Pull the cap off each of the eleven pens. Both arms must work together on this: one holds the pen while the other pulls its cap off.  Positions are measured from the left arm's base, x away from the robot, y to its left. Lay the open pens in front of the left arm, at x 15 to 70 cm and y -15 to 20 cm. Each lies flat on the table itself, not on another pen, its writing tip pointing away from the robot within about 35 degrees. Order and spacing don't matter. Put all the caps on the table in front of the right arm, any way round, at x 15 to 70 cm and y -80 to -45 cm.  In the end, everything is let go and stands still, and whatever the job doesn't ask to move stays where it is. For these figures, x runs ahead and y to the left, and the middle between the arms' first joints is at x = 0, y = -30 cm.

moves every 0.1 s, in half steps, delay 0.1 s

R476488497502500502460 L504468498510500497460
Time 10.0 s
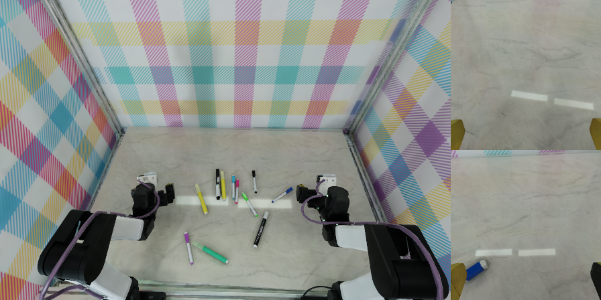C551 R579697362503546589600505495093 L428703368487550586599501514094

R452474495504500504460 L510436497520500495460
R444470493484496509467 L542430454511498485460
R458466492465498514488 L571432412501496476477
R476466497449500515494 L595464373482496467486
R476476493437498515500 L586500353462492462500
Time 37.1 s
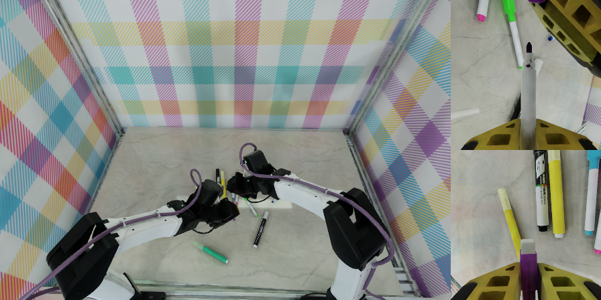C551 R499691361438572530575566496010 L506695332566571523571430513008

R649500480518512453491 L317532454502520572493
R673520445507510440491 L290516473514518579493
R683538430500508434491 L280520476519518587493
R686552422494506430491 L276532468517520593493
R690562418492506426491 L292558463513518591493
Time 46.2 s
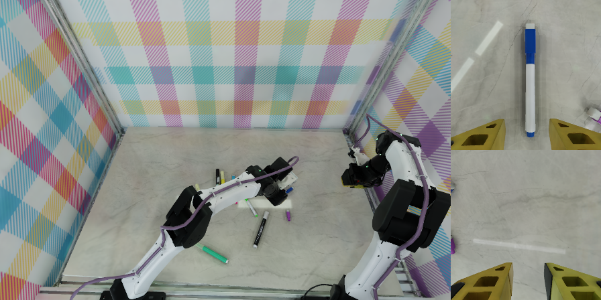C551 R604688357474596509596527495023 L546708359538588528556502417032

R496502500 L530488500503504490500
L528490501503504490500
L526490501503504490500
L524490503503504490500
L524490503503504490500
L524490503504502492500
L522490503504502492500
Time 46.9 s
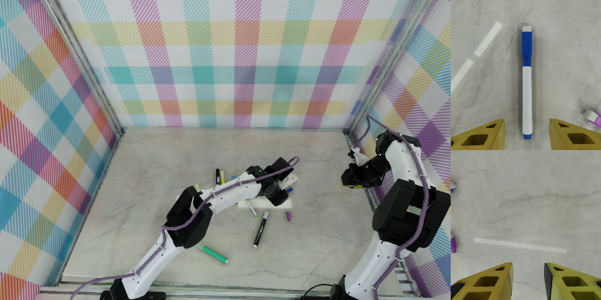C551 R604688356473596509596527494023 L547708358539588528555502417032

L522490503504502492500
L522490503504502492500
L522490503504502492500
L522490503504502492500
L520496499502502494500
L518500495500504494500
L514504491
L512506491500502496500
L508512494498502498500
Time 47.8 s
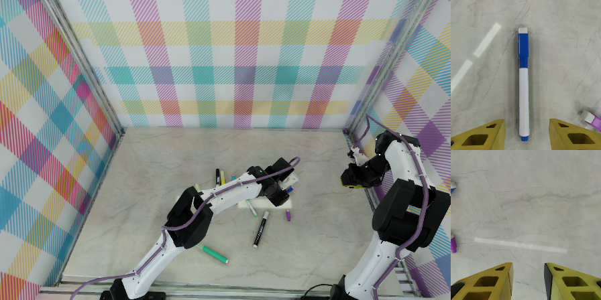C551 R604688357473596509596527495023 L548708358539588528555502416032

L506518492
L504522492
L504528492496502502500
L502532492
L502530492
L504526492496502502500
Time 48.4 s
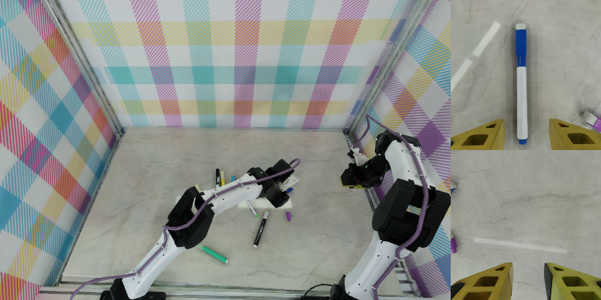C551 R604688357473596509596527495023 L548710358539588527555501416032

L504526492
L502528492
L502528492496502502500
L502528492
L502530492
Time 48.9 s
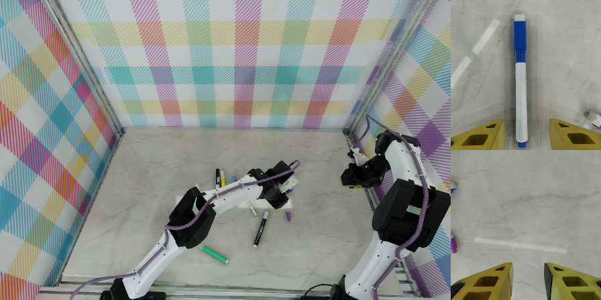C551 R604688357473596509596527495023 L547713357537589526555501416032

L502530492496502502500
L502532492
L502532492496502502500
L502532492
L502530492496502502500
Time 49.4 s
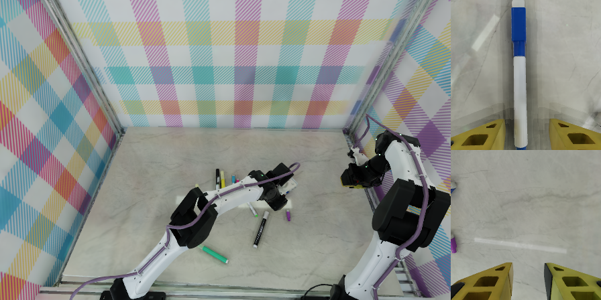C551 R604688357473596509596527495023 L547716357536590525555501416032

L502528492
L502530492496502502500
L500500500500500500500
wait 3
R500500500500500500521 L500502500500500500468
R500500500500500500521 L500502500500500500468
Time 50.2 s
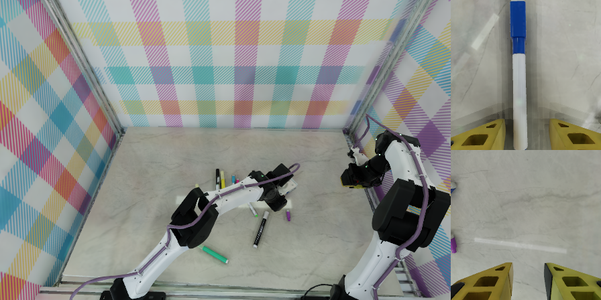C551 R604688357473596509596527495023 L547717357535590524555501416032

R468494500502498504511 L500502500500500500487
R436490501504498508500 L500502498500500500493
R388484500509498514500 L504478502502500496493
R356474498513500517500 L506454504506500492493
R342458502521502519500 L500406502505490480493
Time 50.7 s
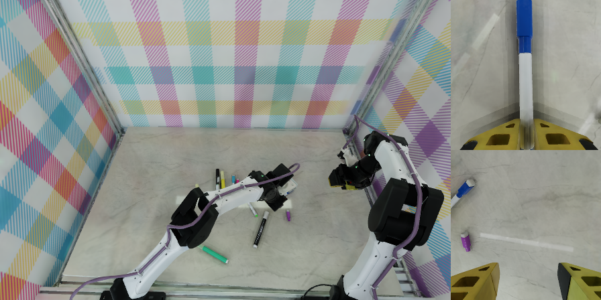C551 R592690356468595505595532497043 L547717357535590524555501416009

R342448512525504521500 L492362500504478468493
R342452512523506525500 L457344486498460454493
R344460512519506527500 L435334479493446442493
R342462510514506529500 L413352475487436435493
R342460510512506531500 L409376479484432433493
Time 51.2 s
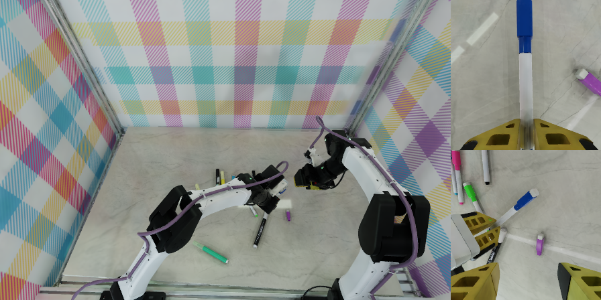C551 R559684355455589508589545503043 L536706349540588526567491426009

R342456512512508533500 L401400485480428431493
R342456508510508534500 L399412483478428433493
R342456508506508534500 L399412479480430431493
R340458510504506534500 L401408477482432429493
R359478514500508530500 L409418481484438431493
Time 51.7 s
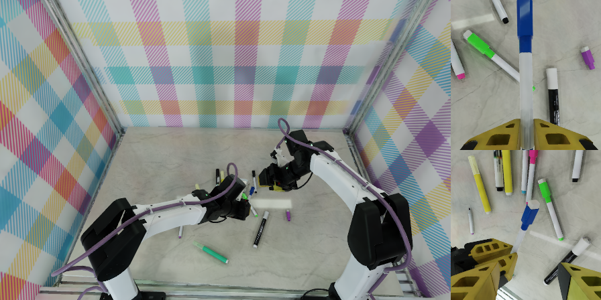C551 R526680353441581505581559503043 L511697339551580532584461463009

R373500523495508524500 L417430484485442437493
R408524531493508516500 L450466497483456453493
R432536534492508508500 L476496503482466469493
R462520532498508508500 L497498512489478479493
R478498531506506508500 L501492512495486484493
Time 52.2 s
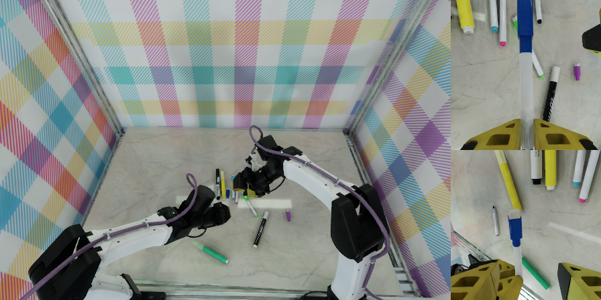C551 R506686351436576497576564494043 L498694334558572539579440493009

R486482529513504509500 L501490510499492488493
R487478527515502509500 L499490510501494490493
R489480525514502507500 L499490510501494490493
R491482522512500507500 L496492508502494492493
R491482522512500507500 L496492508502496492493
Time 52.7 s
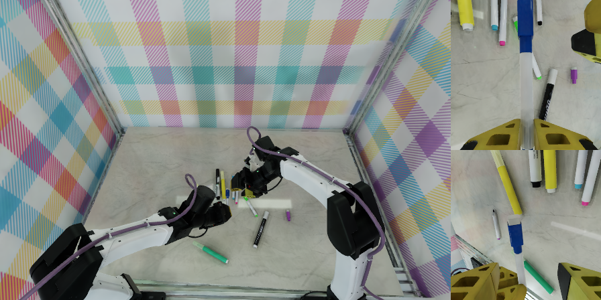C551 R505687352435576497576564492043 L498694334558571540578437497009

R491482522512500507500 L496492508502496492493
R491484521512500507500 L496492508502496492493
R491486521512500505500 L496492508502496492493
R493486520512500505500 L495492510502496494493
R491486521512500505500 L495492510504496494493
R491486521512500505500 L495492510504494494493
R491486521512500505500 L497492510504496494493
R493486520512500505500 L496492508504496494493
R493486520512502505500 L497492510504496494493
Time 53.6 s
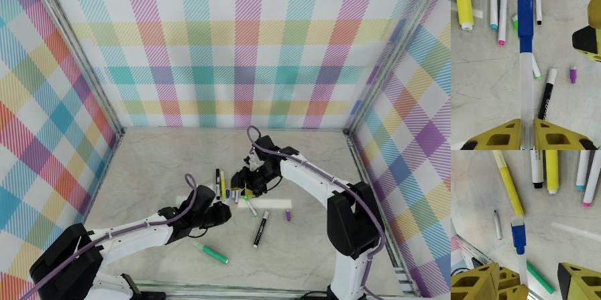C551 R505686353435576497576565492043 L498694334559571539578437497009

R493486518510500505500 L497492510504496494493
R493488516510500505500 L497492510504496494493
R495488516510500505500 L497492510504496494493
R495488514510500505500 L497492510504496494493
R495488514508500506500 L496492508502496494493
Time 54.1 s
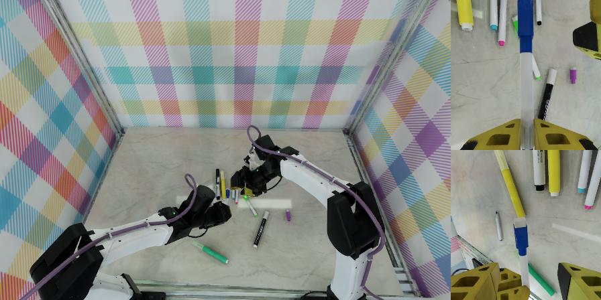C551 R505686353434575498575565493043 L498694335559570540577437497009

R495490514508500504500 L496492506502496494493
R495490514508502504500 L498492502
R495490514508502504500 L500492500
R495490514508500504500 L500490500
R495490512508500504500 L502490502
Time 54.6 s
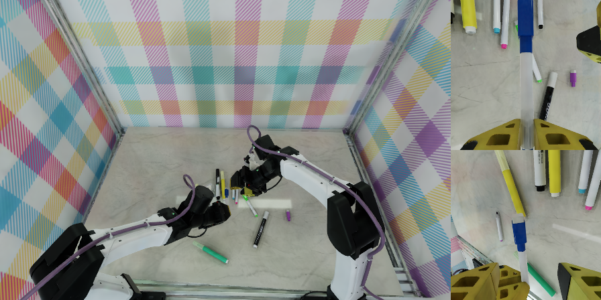C551 R504686353434575498575565493043 L498694335559570541577436499009

R495490514508500504500 L502490502
R479510513506500504500 L500496500500500498493
R463528514 L500502498500500500493
R451542517506500502500
R447550521506500502500
R459542522508502502500
R469532526510502501500
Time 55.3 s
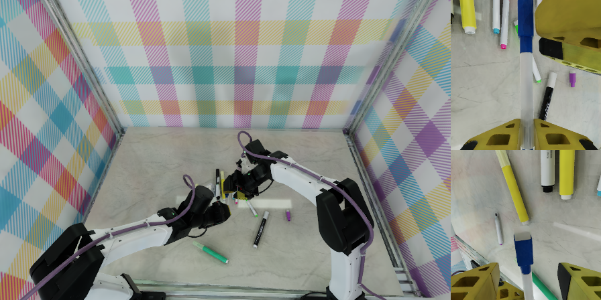C551 R498691353434575495575566493043 L498694335559569541577436499009

R481512527512504501500
R491504524512504501500
R495500524512504499500
R497500522512504499500
R499500520510504499500
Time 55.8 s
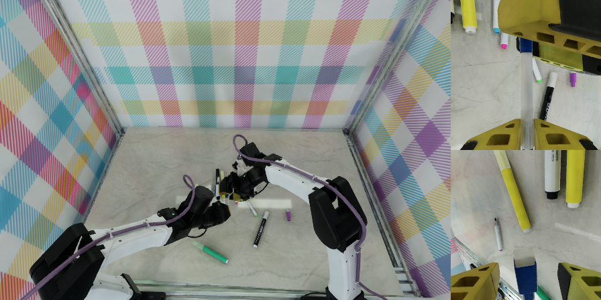C551 R494695353433574495575566493043 L498694335559569541577436499009

R499500520510502499500
R499500518510502499500
R499502518510502499500
R499502518510502499500
R499500518510502499500
R499502518510502499500
R499500518510502499500
R499500518510502499500
R499500518510502499500
R499502518510502499500
R499502518510502499500
R499502516510502499500
R499502514508502500500
